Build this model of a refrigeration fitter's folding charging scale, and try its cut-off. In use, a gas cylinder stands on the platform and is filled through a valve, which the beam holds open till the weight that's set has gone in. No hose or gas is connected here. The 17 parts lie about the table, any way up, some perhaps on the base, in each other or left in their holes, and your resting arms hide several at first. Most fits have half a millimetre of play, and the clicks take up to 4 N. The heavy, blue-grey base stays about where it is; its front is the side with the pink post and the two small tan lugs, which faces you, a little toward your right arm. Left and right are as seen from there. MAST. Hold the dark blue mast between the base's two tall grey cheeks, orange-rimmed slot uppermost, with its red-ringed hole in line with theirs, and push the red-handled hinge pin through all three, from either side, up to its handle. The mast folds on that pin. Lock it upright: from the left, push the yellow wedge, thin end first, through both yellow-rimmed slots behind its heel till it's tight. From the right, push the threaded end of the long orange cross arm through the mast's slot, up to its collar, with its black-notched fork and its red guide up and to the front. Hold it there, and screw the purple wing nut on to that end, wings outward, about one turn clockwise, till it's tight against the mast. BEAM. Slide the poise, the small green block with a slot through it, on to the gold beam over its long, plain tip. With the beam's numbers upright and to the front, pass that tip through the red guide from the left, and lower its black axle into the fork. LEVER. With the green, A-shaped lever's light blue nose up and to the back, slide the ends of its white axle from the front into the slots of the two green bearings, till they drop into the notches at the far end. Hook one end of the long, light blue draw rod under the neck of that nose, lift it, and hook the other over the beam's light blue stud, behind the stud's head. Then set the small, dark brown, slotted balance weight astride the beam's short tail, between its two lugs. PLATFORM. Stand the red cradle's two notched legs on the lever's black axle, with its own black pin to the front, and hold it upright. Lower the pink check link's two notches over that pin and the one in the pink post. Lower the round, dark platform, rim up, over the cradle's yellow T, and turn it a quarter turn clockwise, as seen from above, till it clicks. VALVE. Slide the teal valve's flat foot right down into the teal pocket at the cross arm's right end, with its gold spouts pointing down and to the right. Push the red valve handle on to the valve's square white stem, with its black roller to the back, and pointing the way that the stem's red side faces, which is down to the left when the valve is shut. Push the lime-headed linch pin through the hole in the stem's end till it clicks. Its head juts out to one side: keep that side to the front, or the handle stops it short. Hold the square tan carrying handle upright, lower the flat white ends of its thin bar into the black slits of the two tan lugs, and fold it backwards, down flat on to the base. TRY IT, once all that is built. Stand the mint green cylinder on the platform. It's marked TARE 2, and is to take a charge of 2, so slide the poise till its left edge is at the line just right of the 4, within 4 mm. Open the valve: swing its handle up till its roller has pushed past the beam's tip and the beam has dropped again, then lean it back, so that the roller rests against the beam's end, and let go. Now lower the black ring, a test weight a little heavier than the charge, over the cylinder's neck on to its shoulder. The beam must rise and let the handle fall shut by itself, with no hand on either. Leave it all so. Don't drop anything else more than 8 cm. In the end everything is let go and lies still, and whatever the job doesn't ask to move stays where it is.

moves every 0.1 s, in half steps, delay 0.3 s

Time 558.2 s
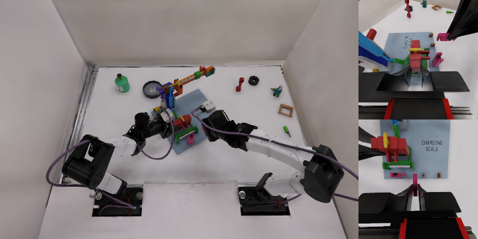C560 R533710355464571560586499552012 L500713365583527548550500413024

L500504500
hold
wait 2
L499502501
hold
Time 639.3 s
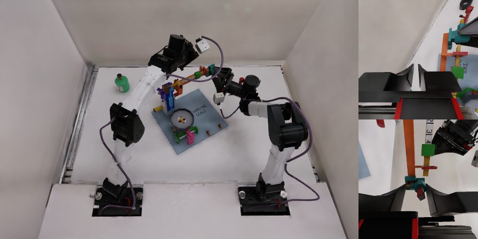C560 R541684418412500547500400501057 L512672429546549574555550433015

R500504500
R500504500
hold
R501504501
R501506501
R501508501
R501508501
R501504501
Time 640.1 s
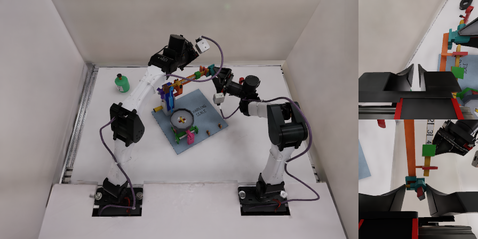C560 R541685418412500547500400501057 L512672429546549574555550433015

hold
hold
hold
hold
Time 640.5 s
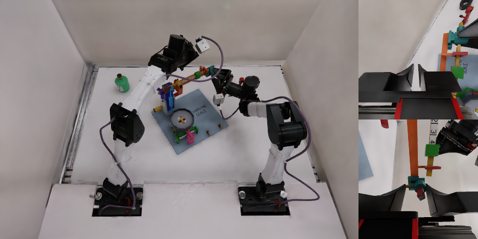C560 R541687418412501547500400502057 L512672429546549574555550433015

R500502500
R500504500
R500508500
R500508500
R500510500
R500512500
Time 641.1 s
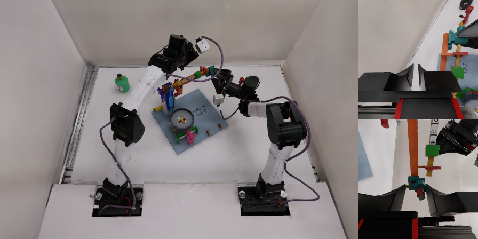C560 R541687418412500547500400501057 L512672429546549574555550433015

R500512500
R500514500
R500514500
R500514500
